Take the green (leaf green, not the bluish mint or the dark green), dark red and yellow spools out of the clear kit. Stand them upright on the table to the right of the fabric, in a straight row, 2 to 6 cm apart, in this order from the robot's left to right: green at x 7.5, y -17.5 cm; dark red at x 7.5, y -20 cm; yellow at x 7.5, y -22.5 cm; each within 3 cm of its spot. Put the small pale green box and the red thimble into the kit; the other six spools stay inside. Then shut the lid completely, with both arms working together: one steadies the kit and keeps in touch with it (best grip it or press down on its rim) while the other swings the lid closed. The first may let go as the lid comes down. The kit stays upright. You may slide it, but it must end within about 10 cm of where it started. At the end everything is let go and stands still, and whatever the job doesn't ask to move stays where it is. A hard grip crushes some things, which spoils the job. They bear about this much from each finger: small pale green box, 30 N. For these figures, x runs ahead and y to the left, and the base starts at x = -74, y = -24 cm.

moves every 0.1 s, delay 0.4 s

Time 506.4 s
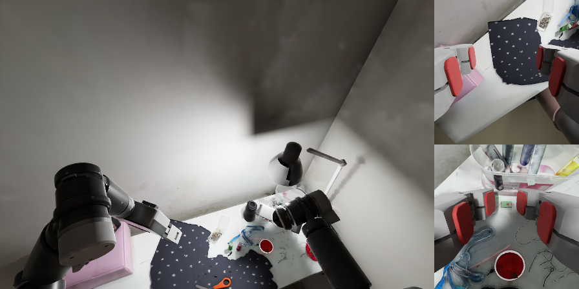C546 R565720349521590539587501451039e571616255 L456668315507598521593501463104e421613269 E500547

hold
hold
hold
hold
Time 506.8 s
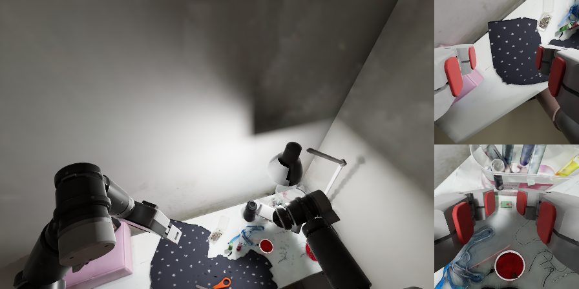C546 R565720349521590539587501451039e571616255 L456668315507598521593501463105e421613269 E500547

hold
hold
hold
hold
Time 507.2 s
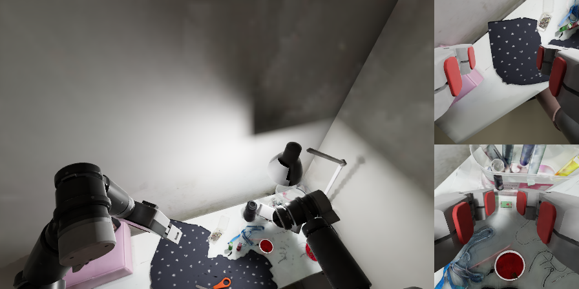C546 R565720349521590539587501451039e571616255 L456668315507598521593501463105e421613269 E500547

hold
hold
hold
hold
